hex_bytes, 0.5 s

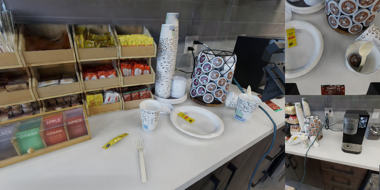R 442 228 428, -26 77 58, 91 0 41, 32. Camera 400, 1 46 89, 100 -2 0

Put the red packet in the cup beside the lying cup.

8067E67FB8017FF7FD9C4
